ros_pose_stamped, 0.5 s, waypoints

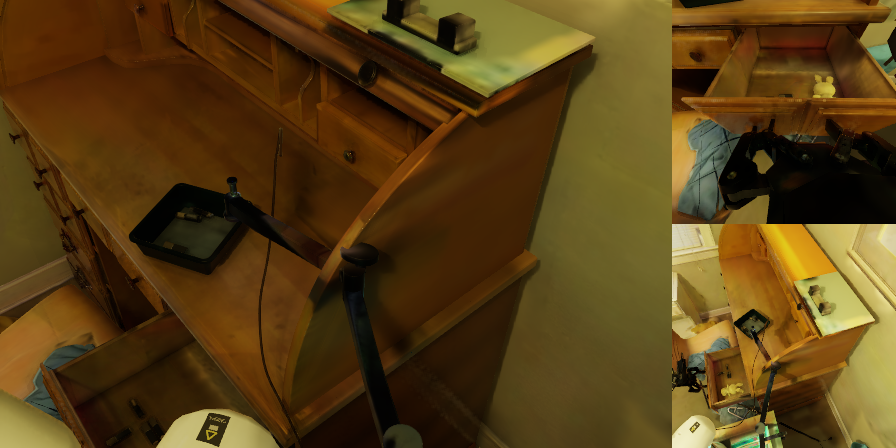R 430 29 101, 4 -76 -65, -100 -4 -1, 83. Camera -191 6 1026, 58 -45 -68, -61 -79 -1
pose: {position: {x: 0.4298, y: 0.0293, z: 0.1007}, orientation: {x: 0.653, y: -0.631, z: 0.306, w: 0.286}}
gripper: {position: 0.0828}

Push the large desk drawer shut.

pose: {position: {x: 0.4285, y: -0.1320, z: 0.1063}, orientation: {x: 0.659, y: -0.642, z: 0.280, w: 0.274}}
gripper: {position: 0.0830}
